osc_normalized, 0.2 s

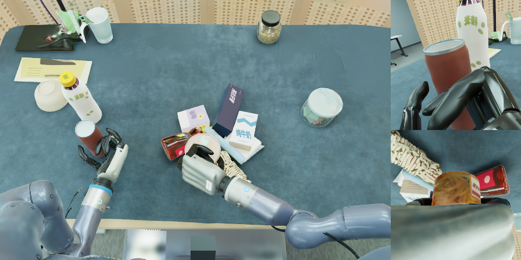R 316 15 108, 65 -4 -76, 4 100 -1, 72, tips -16 81 133, -24 142 143, -35 75 101, -46 77 80, -64 76 77. L 363 322 83, 64 76 -12, 73 -65 -21, 82, tips 5 75 140, 15 147 146, 28 73 101, 37 82 77, 52 86 66. Camera 16 -3 872, 44 5 -90, 6 -100 -2

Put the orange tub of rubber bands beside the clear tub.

[0.000, 0.001, 0.107, 0.004, 0.003, 0.000, 0.45, 0.000, 0.000, 0.000, 0.000, 0.000, 0.000, 0.000, 0.000, 0.000, 0.000, 0.000, 0.000, 0.000, 0.000, 0.000, 0.000, 0.000, 0.000, 0.000, 0.000, 0.000, -0.83, 0.000, 0.000, 0.000, 0.000, 0.000, 0.000, 0.000, 0.000, 0.000, 0.000, 0.000, 0.000, 0.000, 0.000, 0.000]
